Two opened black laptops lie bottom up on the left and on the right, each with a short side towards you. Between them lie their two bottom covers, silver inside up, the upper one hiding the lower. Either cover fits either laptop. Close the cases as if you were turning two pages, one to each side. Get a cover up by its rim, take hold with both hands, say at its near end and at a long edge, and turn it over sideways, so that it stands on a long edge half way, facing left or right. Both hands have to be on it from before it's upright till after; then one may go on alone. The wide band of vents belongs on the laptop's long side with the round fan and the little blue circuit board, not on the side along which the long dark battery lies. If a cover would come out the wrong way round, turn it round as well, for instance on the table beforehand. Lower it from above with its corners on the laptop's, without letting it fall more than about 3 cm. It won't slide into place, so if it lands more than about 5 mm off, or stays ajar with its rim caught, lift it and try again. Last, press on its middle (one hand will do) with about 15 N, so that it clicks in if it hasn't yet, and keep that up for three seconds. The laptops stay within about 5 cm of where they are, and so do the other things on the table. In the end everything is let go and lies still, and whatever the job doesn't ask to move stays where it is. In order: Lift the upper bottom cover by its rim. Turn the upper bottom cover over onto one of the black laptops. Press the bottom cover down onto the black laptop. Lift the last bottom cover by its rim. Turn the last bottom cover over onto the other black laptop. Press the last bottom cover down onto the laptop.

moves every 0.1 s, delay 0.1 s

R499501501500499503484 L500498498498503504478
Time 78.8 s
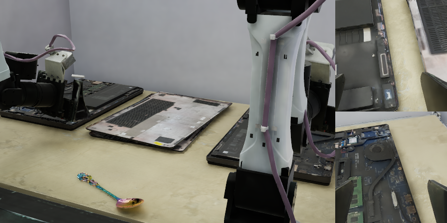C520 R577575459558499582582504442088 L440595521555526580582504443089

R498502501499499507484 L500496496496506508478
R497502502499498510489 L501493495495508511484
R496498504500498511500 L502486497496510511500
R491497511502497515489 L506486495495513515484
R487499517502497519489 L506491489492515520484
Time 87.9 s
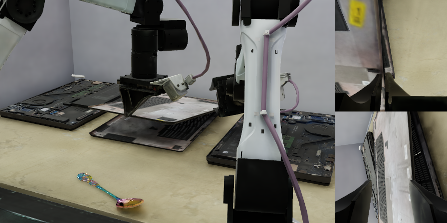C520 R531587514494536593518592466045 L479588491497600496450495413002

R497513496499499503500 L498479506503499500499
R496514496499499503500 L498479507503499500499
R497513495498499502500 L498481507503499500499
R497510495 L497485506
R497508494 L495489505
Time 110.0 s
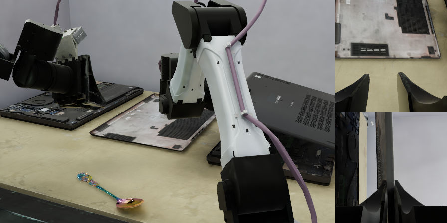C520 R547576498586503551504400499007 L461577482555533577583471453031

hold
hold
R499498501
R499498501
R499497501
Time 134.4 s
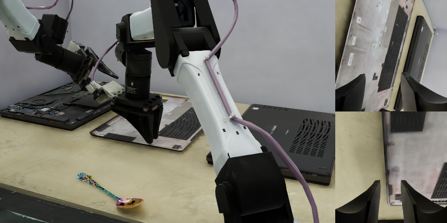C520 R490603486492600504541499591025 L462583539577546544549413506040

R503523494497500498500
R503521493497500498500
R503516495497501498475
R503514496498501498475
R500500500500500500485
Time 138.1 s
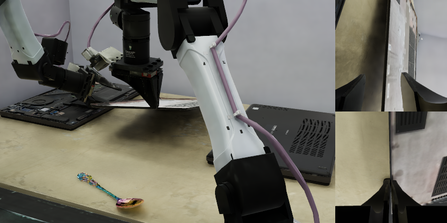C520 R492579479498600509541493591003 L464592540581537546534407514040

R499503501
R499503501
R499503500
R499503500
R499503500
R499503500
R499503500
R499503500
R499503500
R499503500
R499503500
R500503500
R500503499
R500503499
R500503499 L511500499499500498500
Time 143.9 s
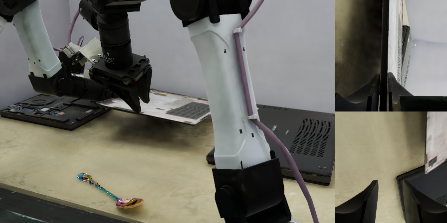C520 R485575467505590542552462576030 L478595538580530552529405510007

R494484507535518502505 L508445485519509507495
R495482509536518502500 L509441483518510509495
R496482510536518503500 L511440481518511511495
R498483510536519503500 L512441481517511512495
R501482512536519503500 L513442483517511512495
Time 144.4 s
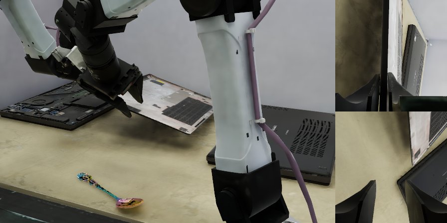C520 R482575465513573567559440553035 L476585536575537555545411499007

R502481513536519503500 L514441484517510512495
R504480513537519504506 L513442483516510512495
R504479513537518504506 L513443482515510512495
R504480511537518504506 L512444481515510512495
R504481510535518504500 L512446481514509511495
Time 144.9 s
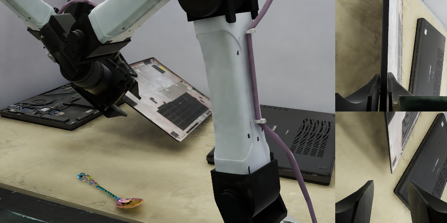C520 R480573467524547585565427522040 L477574532567548557565425487007

R504485508528515503500 L511453484512509506495
R506493505520512501500 L513456487511509502495
R507499501514510499500 L514458490510509498495
R508503499511509498500 L515458491510508496495
R507506497509508497500 L516458491509508495495
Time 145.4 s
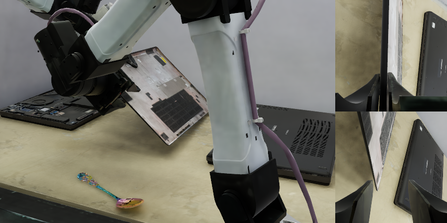C520 R480569469532525591568427496042 L478567529562553558574436480007

R507508496507507497500 L516457491509508494495
R507507496506506497500 L517456492509509494495
R507507496506506497500 L517455492509509493495
R507507495505506497500 L518454491510509492495
R507508495504505497500 L517456492509509491495
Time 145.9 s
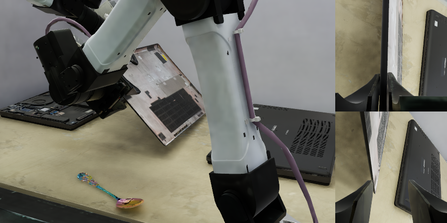C520 R480570469535520592567426490042 L478565528559555558577440478007

R506506495503505498500 L517457492509508490495
R507505496503504498500 L517458493508508490495
R506505496503504498500 L517458493508508489495
R506506496502504498500 L517459494508508489495
R505506496501504498500 L517459494508508489495
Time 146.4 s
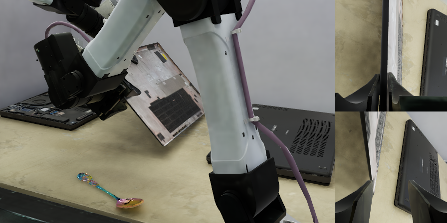C520 R481571469537517591566426487042 L478564528559556559578442477007

R504503497 L517460495508508489495
R502501498 L515465496507507490495
L513476498505506492495
L509488500503504495495
L505498501501502498495
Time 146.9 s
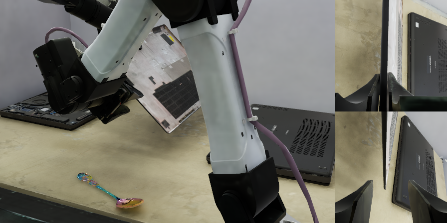C520 R482572468540516590564425485042 L481554526566547559572437469007

L502504501
L501505502
L500506502
L500506502
L499507502
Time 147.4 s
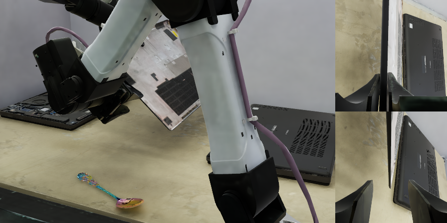C520 R482572468540516590565426484042 L483553526568544558570436467007

L499507502
L500506501
L500506501
L499506502
L499506501
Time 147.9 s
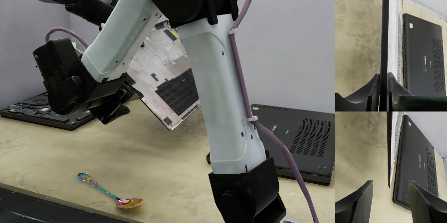C520 R482572468540516590564425485042 L483553526568545558570436467007

L499504501
hold
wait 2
R502500510502499500500
R504501520503499500500
R504501519503499501500
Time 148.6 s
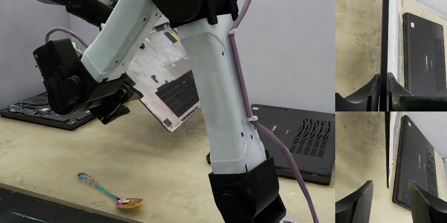C520 R482572468540516590564425485042 L483554527568545558570436468007

R506501522
R506498522503499501500
R505498522503498501500
R504498518
R503496516
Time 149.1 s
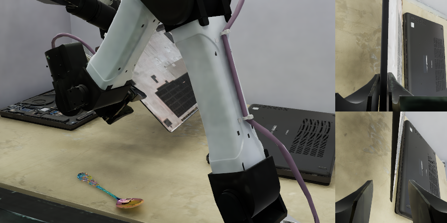C520 R483574475539514591564425484042 L483554527568545558570436468007

R503495514502499501500
R504496515
R505497515502501501500
R505496516502501501500
R504494516503501502500
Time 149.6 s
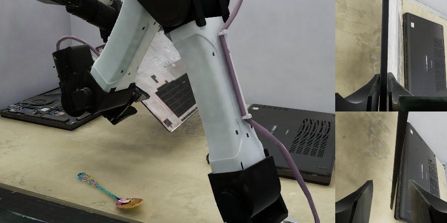C520 R485576477539514591563424485042 L483554527568545558570436468007

R502491514504500503460
R501490512504500503460
R499490510504500503472
R498492508502499501495
R497492508501499500495 L500502498
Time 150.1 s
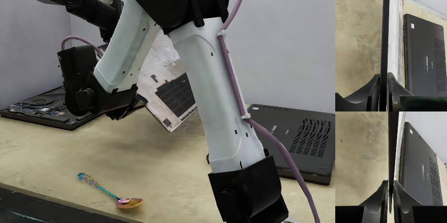C520 R487576479541514590564425483006 L483554527568545558570437467007

R497492507501499500495 L500502498
R497492507 L500502498
R498493506 L500502498
R498493505 L500503497
R498494504 L500504496
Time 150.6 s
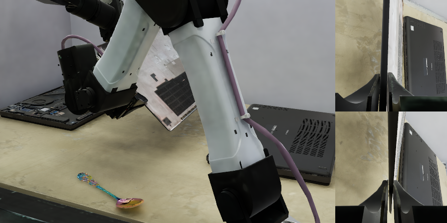C520 R486575480541513590564425482006 L482553528568544559570437467007

R498495503 L500505496
R498496502 L500506495498501502494
R498496502 L500506495498501502494
R498496502 L500506495498501502494
R495495502503499505495 L499503494499501506494
R492494502504499509495 L498500493500500511494
R489493502506499514495 L493500492501499517494
R487494502508499518495 L490503489502499522494
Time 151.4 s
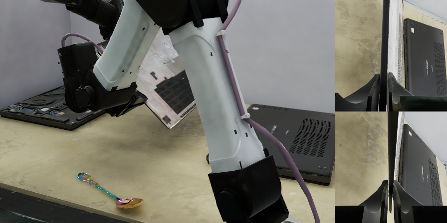C520 R486574481541513590565427481006 L482551529566544561572439467007

R485492500509498522495 L491500487503499526494
R483490499510499525495 L492496485504500529494
R482486499511499527495 L495492484505501531494
R482484498511499527495 L496492483505501532494
R480485498511499527495 L494495484505500532494
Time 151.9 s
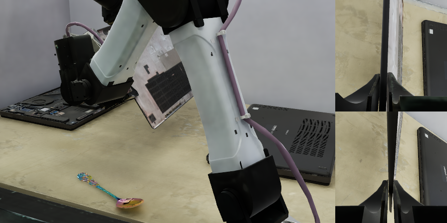C520 R481572483538512592581447474006 L482543528553551568585462463007

R478486498511499528495 L492497485506500532494
R474488499511498528495 L489500486506499532494
R472489499512498528495 L488501486506499532494
R471489501513498529495 L488503488507499532494
R469491503513498529495 L487504489507500532494
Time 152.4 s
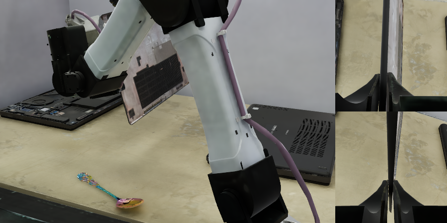C520 R474568484535509593592476468006 L484535525537555575591493460007

R468492505514498530495 L487507491508500533494
R467493507514499531495 L488508492509500533494
R467493507515499531495 L489510493509499533494
R467492507515499531495 L489510494510499533494
R468491507516499531495 L489511495510498532494
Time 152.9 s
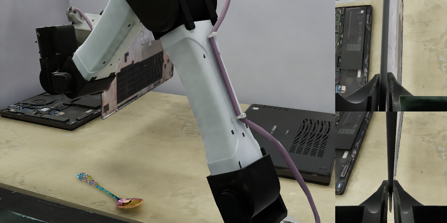C520 R463566487532506595594508468006 L483533523521552582589525461007

R469491507516499531495 L489511496510498531494
R470491507516498531495 L489512497511497531494
R471491507516498531495 L490513498512497531494
R471494507515498530495 L489517498512497531494
R471497507515497529495 L488522497511497531494
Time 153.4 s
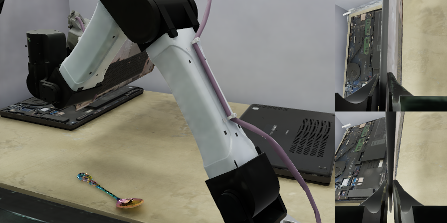C520 R453566491530499595588540473006 L482535522507545589577554466007

R477496505512496526527 L491520497509497528494
R483493503510495523527 L494515497508497524494
R488489501508493520524 L496508499508497519494
R491492499507493517500 L492501502509496517495
R488495490505490515500 L488497505509494514495
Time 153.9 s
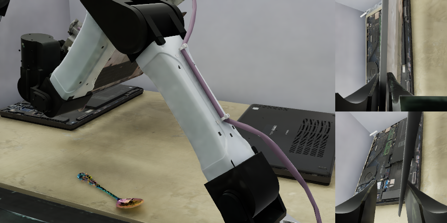C520 R445564494527495596577561482032 L484542519501540592561572468007

R486497480504487513500 L489497505509494513495
R482504468501485510500 L493498504509495513495
R481505459499484508500 L495499504509496514495
R496500460496488505500 L491498508508496514495
R516498466493493502500 L486497512508496514494
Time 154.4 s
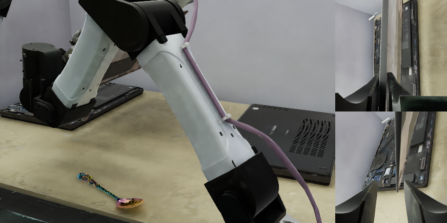C520 R441568488514495599575565492032 L485541520499535594558577472007

R534500476491498499500 L481496514508495514495
R544505480489502496500 L476495518509494514495
R548513481488503494500 L473490520509494513495
R548521481487503492500 L470485522510493512495
R548523479486503491500 L466482524510493511494
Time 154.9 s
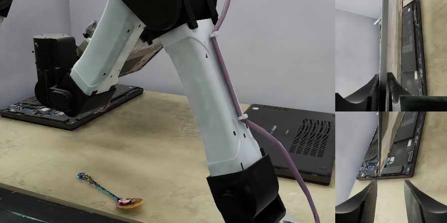C520 R451565480511502599579561490032 L485547523499532595548583473007

R549522479486503491500 L464479524511494511495
R548521478486503492500 L463478522511494510495
R550520477486504492500 L463477522511494510495
R551522477486504491500 L465478522511494509495
R550524476486504491500 L467480520510494509495
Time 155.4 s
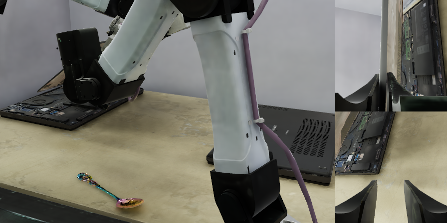C520 R467568475514513598585549481032 L478550530495526597538590478007

R551525476485504490500 L467484520510495509495
R552525475485504490500 L468486520510495509495
R550525475486504490500 L469486519509496509495
R552523475487505491500 L470488520509496508495
R553522475488506491500 L472491520509497508495
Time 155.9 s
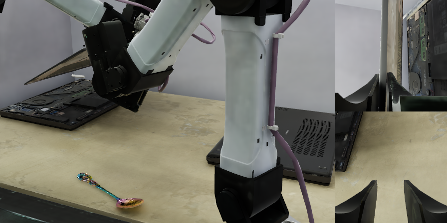C520 R483571470519524595589538473032 L470553537491518598529594485007

R549520477489506492500 L475494518508498508495
R536518481491505494500 L474502521508498510495
R522517484493503496500 L473510524508498512495
R513518485494502497500 L472521526507498513495
R511517486495502498500 L472532527506498515495
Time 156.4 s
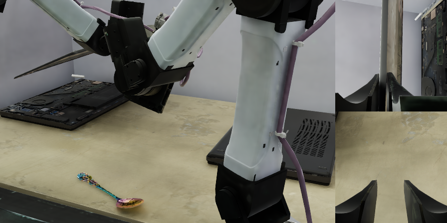C520 R494572467524529593589531467032 L462555544489509599523597494007

R511516487496502498500 L478525520504499513495
R511515487496503498500 L481522517504500510495
R510512489497503499500 L483518515505500507495
R506505494 L483517515505499506495
R504500497 L484522512502499506495
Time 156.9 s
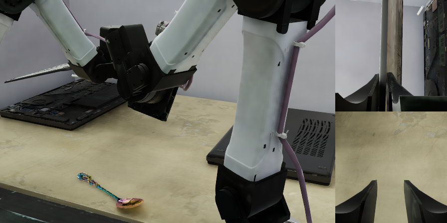C520 R496576464525532591590526466032 L456566550488504599513599497007

R502499499 L484521510500498507495
R502499500 L486515507500499506495
R502499500 L489511506501499505495
L489511505500499505495
L489511505500498505495
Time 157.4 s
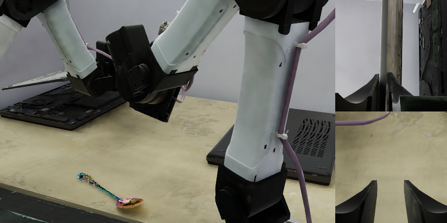C520 R497576464527532591589527464032 L453573553487503599510599498007

L488512505499498505495
L488512505499498506495
L487512505499498506495
L488509504499498505495
L489506503499498505495
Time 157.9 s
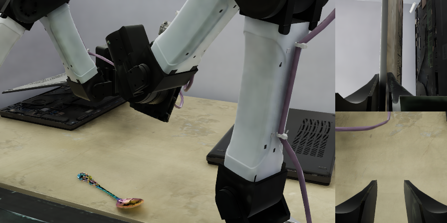C520 R497576464527532591589527464032 L453577554488504599509600497007

L490503503500498505495
L491503502500498505495
L491503502500499505495
L491503502499499505495
L491503502499499504495
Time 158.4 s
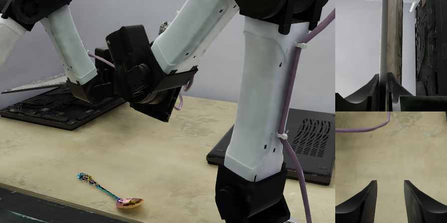C520 R497576464527532591589527464032 L452577554487503599508600498007

L494502502499499503495
L498501501
hold
hold
hold
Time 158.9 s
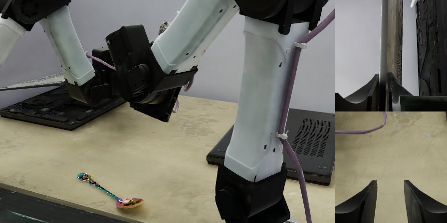C520 R497576464527532591589527464032 L450578555486504599505600497007

hold
L502507500502498499495
L503513501502497498495
L503515501503496498495
L503510502503495498495
L505498503505495496495
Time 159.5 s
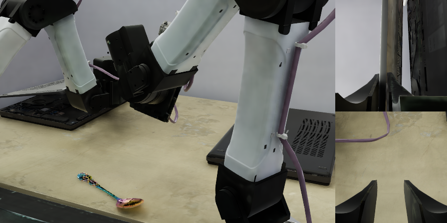C520 R497576464527532591589527464032 L449585554485505599502600495007

L506492503506496495495
L506491502505497495495
L506496501504497496495
L506499501503498497495
L506500501503498498495
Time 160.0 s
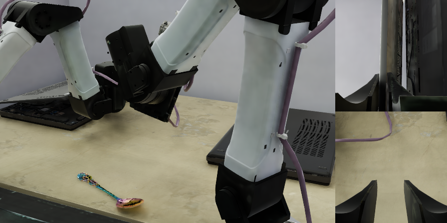C520 R497576464527532591589527464032 L449587555482503598504600498007

L506497500502499498495
L506493500502499498495
L507491501502499497495
L507492501502499497495
L507492501502499497495
L507491501502499497495
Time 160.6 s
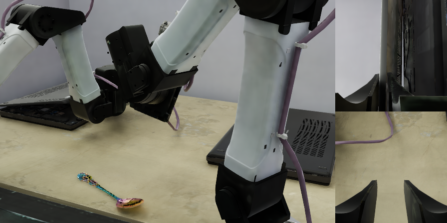C520 R497576464527532591589527464032 L449589555482502598504600498007

L506493500
L503496499
L501499500
L499499500
hold
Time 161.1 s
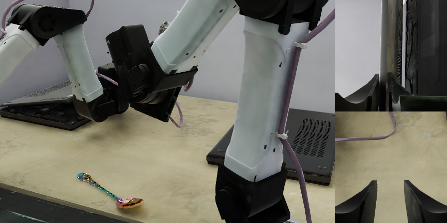C520 R497576464527532591589527464032 L451587555481501598506600500007

hold
hold
hold
hold
hold
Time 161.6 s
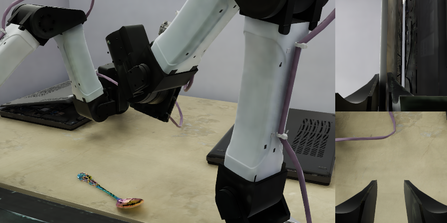C520 R497576464527532591589527464032 L451587555481501598506600500007

L500498501
L500503501
L500508500
L501512500498500497514
L501517500496500495500
L501518500493500491507
L500517499491500488500
L500513499490500484505
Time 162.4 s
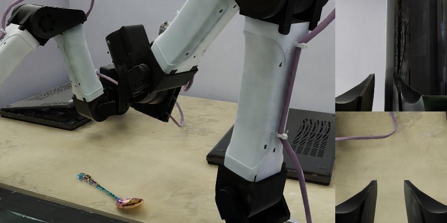C520 R497576464527532591589527464032 L451591555481506598510599496017

L500505499490500481509
L499501499490500477519
L498502499489501475513
L497509499487501473515
L496515498485500472507
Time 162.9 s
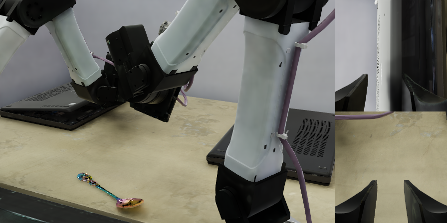C520 R497576464527532591589527464032 L452591555484520597531594486036

L494519497484499472505
L494520496483498473500
L499516495485498474500
L504511494487498475500
L510511491488498478500
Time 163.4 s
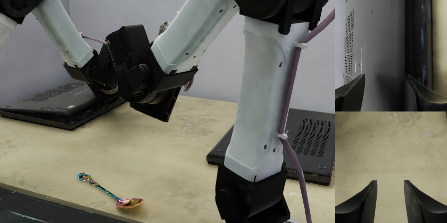C520 R497576464527532591589527464032 L451595554492538592558577473041

L512511490489499481500
L511512490490499485500
L505508492493499490500
L507506493494500492500
L508505493494501493500
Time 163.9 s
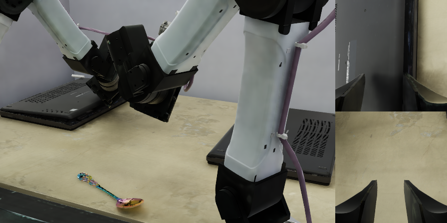C520 R497576464527532591589527464032 L454596553498546589571563469041

L510504492494501493500
L511503492494501492500
L510500493496500493500
L508499494497500495500
L506498495498501496500
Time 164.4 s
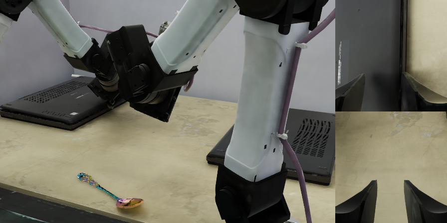C520 R497576464527532591589527464032 L456598552501550586575557466041

L504497496499501497500
L503497497
L502497497
L502498497
L501500497
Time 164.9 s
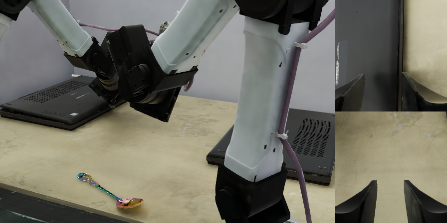C520 R497576464527532591589527464032 L457597552502550586576555466041

L500503497
L499504498
L498504498
L498503499
L498503499
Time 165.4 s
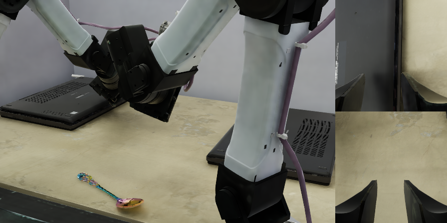C520 R497576464527532591589527464032 L458596551503551586577554465041

L498503499
L498503499
L498503499
L498503499
L498503499
L499502499
hold
